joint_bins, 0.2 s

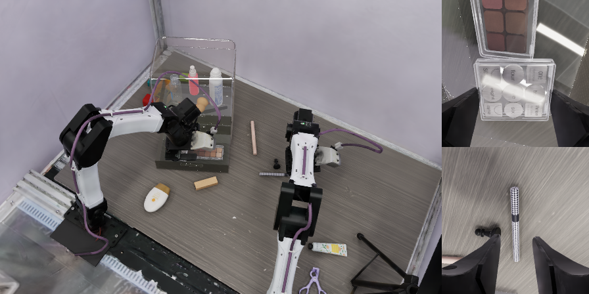R joints 19 133 120 -68 13 81, 458 -143 68, 22 -15 -96, -87 -47 -12, 34. L joints -18 101 66 -39 0 47, 341 221 45, 26 -9 -96, -88 -44 -20, 70. Camera -231 -288 1215, 47 28 -84, 51 -86 0

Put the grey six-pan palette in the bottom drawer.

128 128 128 128 128 128 96 128 127 127 129 129 128 147
